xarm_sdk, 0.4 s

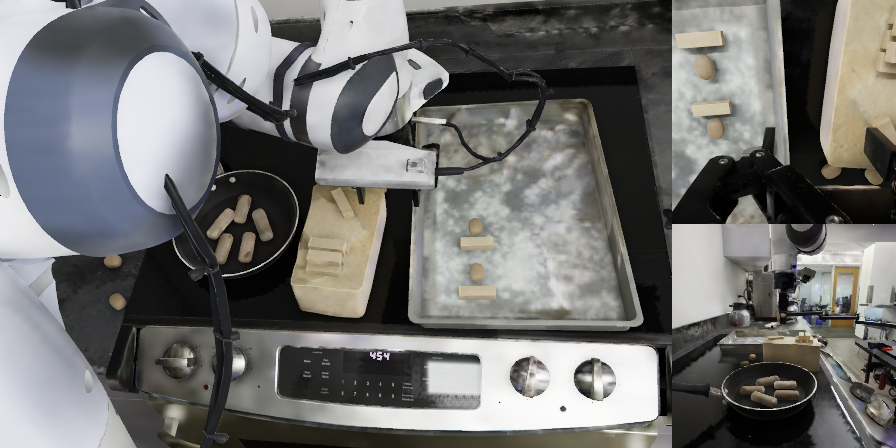R 559 -75 134, 0 2 -100, 3 100 2, 71. Camera -4 -208 872, 56 22 -80, 14 -98 -17
arm.set_servo_cartesian([558.6, -74.6, 133.6, 178.8, 0.2, 178.4])
arm.set_gripper_position(680)

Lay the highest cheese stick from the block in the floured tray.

arm.set_servo_cartesian([509.8, 0.1, 148.4, 180.2, 0.1, 173.8])
arm.set_gripper_position(682)
